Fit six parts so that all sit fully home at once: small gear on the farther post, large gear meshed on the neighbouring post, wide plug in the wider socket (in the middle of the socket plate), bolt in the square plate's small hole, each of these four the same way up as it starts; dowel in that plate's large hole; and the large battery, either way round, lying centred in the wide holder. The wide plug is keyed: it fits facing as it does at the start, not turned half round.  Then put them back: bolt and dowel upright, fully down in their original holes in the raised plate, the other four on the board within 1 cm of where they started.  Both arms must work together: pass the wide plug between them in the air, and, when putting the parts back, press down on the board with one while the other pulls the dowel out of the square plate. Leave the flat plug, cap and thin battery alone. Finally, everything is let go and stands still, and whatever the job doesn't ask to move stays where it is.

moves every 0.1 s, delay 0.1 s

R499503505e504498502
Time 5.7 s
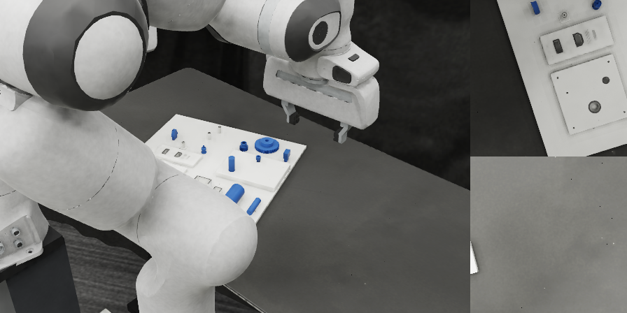C535 R533633458503600500576498436078e457550370 L437637539497600497574501433078e363549454

R495513518500497501500e516493510
R488528537501495501500e532486522
R477548557500492502500e551479540
R464569572499490504500e564476562
R451586577497489505500e569478584
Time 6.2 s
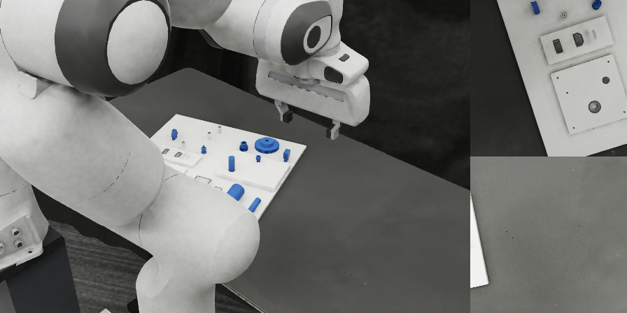C535 R528640470505600504581498442078e464547377 L437637539497600497574501433078e363549454

R440598574497489505500e564485601
R456575551497493505500e545493582
R454575543496494504500e533501586
R453571536497494503500e522509585
R448571532498494502500e513514584
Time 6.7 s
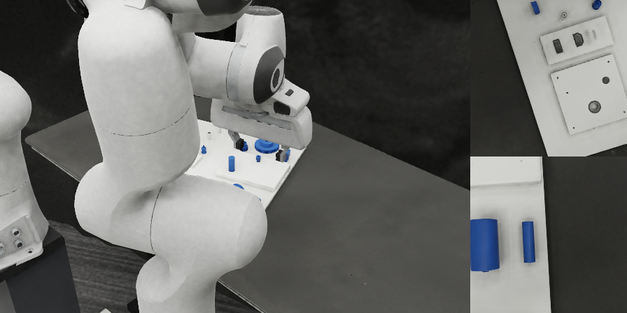C535 R510666489502600501588499453078e479543401 L437637539497600497574501433078e363549454

R447567525498495502500e506517577
R459553517498497502500e502516561
R478534511e500512540
R494517507
R503506505
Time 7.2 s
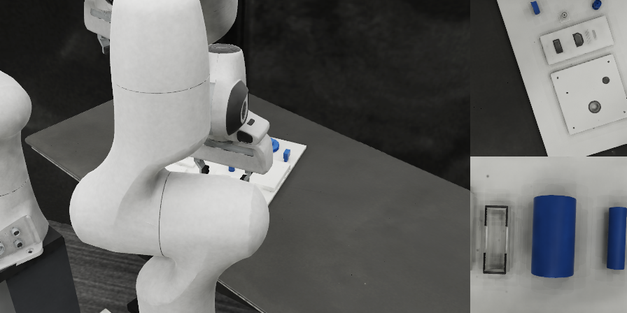C535 R493686496501600500592499461078e481547422 L437637539497600497574501433078e363549454

R504501503
R502502502
R500502501
R500502501
R499502501
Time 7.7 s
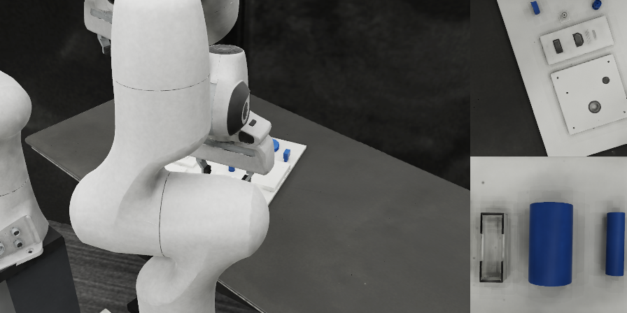C535 R494686496501600500591499459078e482548423 L437637539497600497574501433078e363549454

R499502501
R499503501
R500503501
R501502501
hold
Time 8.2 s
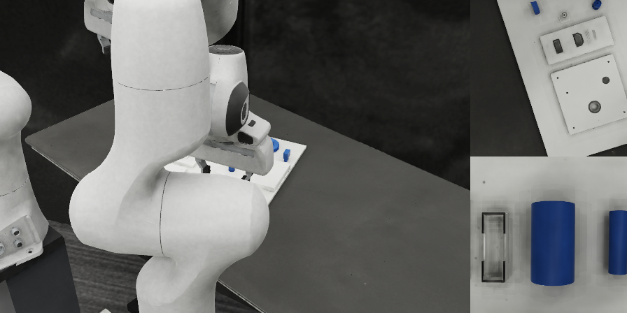C535 R494686496500600500591500458078e482548424 L437637539497600497574501433078e363549454

hold
hold
hold
hold
hold
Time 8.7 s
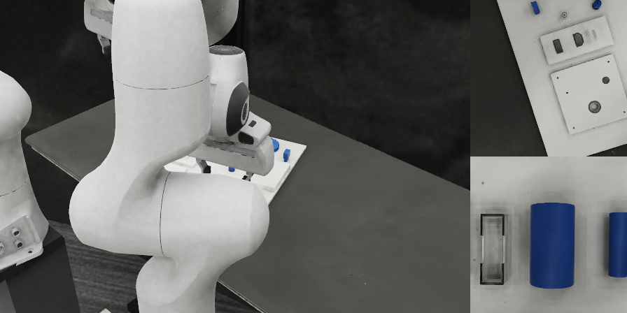C535 R494687497500600500591499459078e482548425 L437637539497600497574501433078e363549454

R503507506500500500468 L492500507
R506514512500500500468 L485500514
R509522518500500499481 L474500523
R512528522 L465500531
R511527521499500500505 L466500530
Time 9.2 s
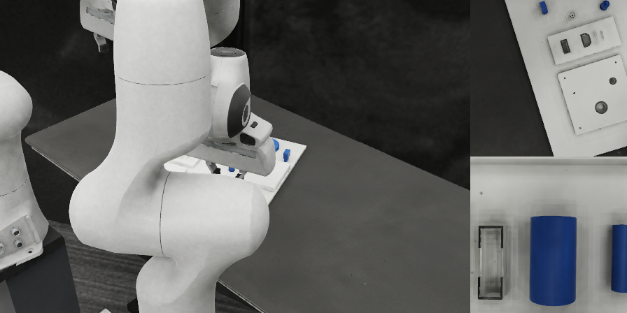C535 R495689499501600501591500459042e482550428 L433637542497600497575500433078e363549454

R509525517 L465501531
R507522512 L465501532
R504517508 L469502530
R502515505 L470503530
R500512503 L473504528
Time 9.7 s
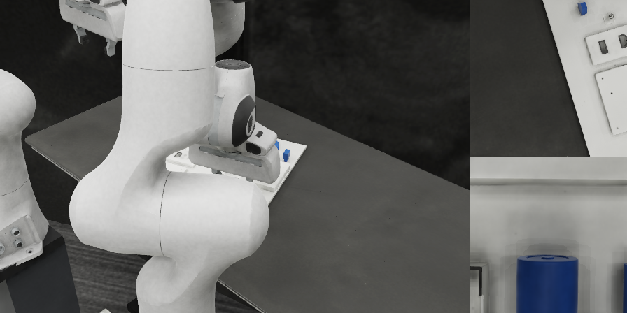C535 R498698504501600499591499459044e484556439 L421636552499600498575500434078e364549454

R499510502 L476504526499502502500
R499509502 L480504523499502502500
R499507502 L484504519499502502500
R499506502 L487504516499502503500
R498506502 L488504514500502503500
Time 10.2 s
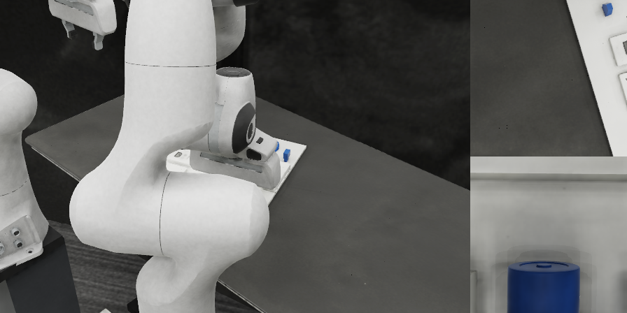C535 R499702504501600499591498459044e484558442 L413636559499600497575499434078e365548457

R498506502 L489504513500502503500
R498506502 L488504513
R498506502 L488504513
R498507502 L490504511
R498507502 L493504509
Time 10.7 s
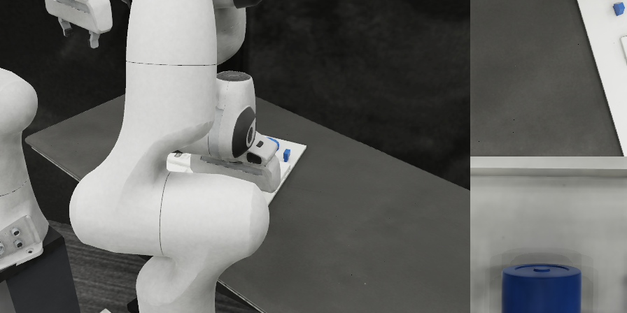C535 R499704504502600499591498459044e484559444 L410636562498600498575500434078e366547458

R498505502 L495504507
R497503502 L496504506
R497501502 L497504505
R497500502 L498503504
R498500502 L499501502
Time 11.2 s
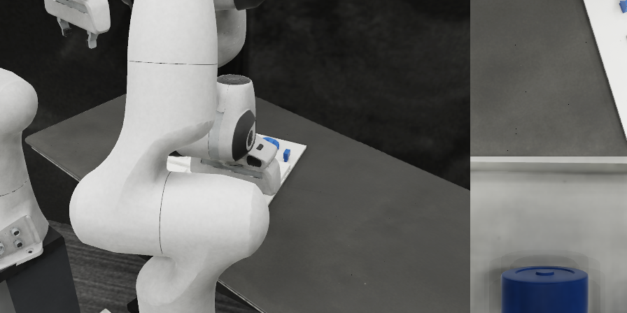C535 R499706504502600499591498459044e485560446 L409637563497600497574501433078e367547459

R498500502
R498500502
hold
hold
hold
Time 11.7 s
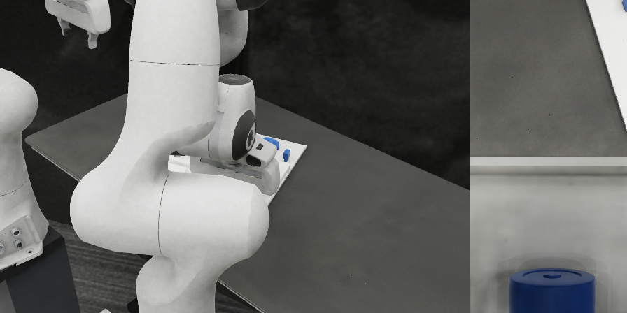C535 R498706505501600500591499459044e485560445 L409638564496600497574501433078e367546461

hold
hold
hold
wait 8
L500501498
L500501498
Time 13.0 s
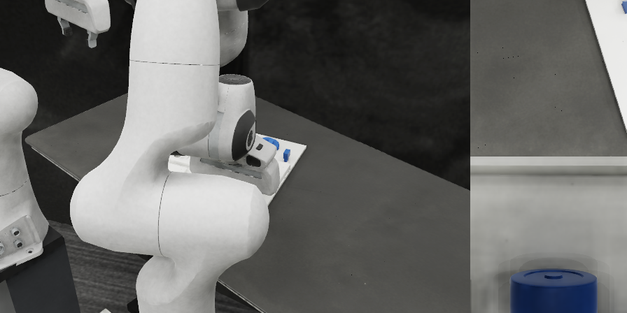C535 R498706505500600500591499459044e485560446 L409637564496600498574501433078e367547460

L500502498
L500502498
hold
R500500500500500499460
R500500500500500499460
R500500500500500500468
R500500499500500500468
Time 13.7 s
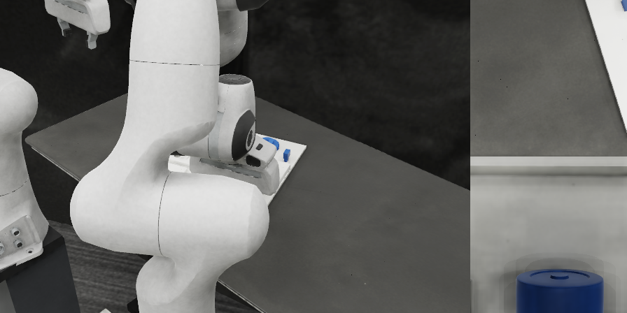C535 R498706505501600500591499459032e485560444 L409638564496600497574501432078e367547460

R501500499500500500468
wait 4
R501489499
R501478499
R500463499
R499449499
R485450503
R472455506
R469468504
